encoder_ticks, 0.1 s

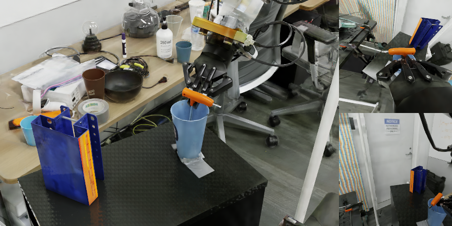R joints -24 45 -13 -86 43 82 21, 530 -156 158, -16 82 -54, 96 26 10, 11. Camera 1 507 727, 55 -60 -58, -74 -67 0
1772,2565,1905,1074,2536,2982,2285,11

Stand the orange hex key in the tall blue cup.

1775,2562,1906,1050,2540,3015,2255,4
